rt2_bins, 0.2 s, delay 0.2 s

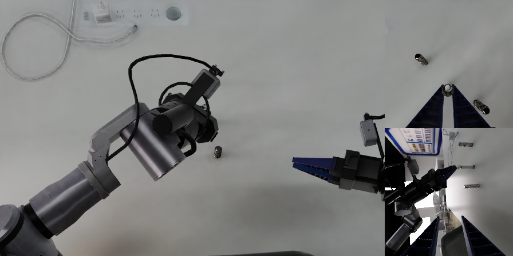R 341 -199 148, 37 91 -20, -4 -20 -98, 40. L 480 -31 87, 45 -42 -79, -68 -74 0, 16. Camera 131 22 1125, 29 -2 -96, -7 -100 0

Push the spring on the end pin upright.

0 128 128 128 128 128 128 157 128 128 123 128 128 128 232
